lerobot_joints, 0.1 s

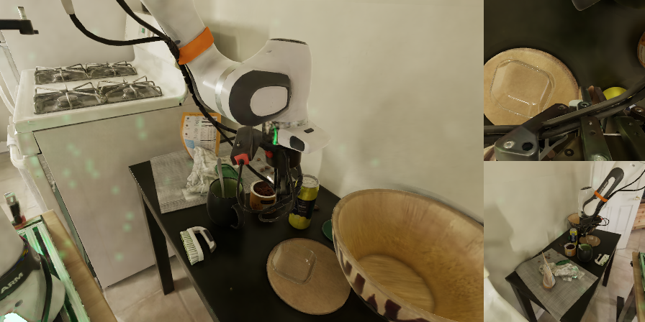R joints -12 12 -7 -135 -7 149 37, 494 -183 115, 1 -9 -100, 77 64 -5, 10. Camera 106 -430 512, 61 59 -53, 72 -70 4
{"j1.pos": -11.9, "j2.pos": 11.7, "j3.pos": -7.2, "j4.pos": -134.7, "j5.pos": -6.8, "j6.pos": 148.8, "j7.pos": 36.7, "grip.pos": 11}

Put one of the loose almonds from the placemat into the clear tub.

{"j1.pos": -12.7, "j2.pos": 11.1, "j3.pos": -10.4, "j4.pos": -138.6, "j5.pos": -7.7, "j6.pos": 154.2, "j7.pos": 43.8, "grip.pos": 0}
